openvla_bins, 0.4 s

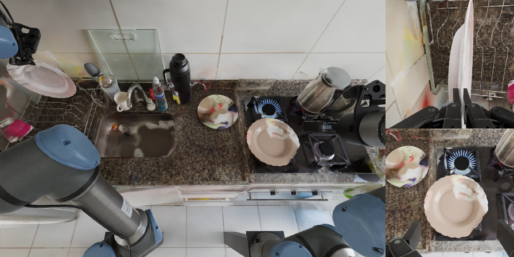R 377 -8 554, -1 -5 100, 100 1 1, 88. L -640 -265 733, -25 25 94, -5 96 -27, 5. Camera 915, 0 -45 -89

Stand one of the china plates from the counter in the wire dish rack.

128 128 128 128 128 128 255 128 134 146 126 128 130 0
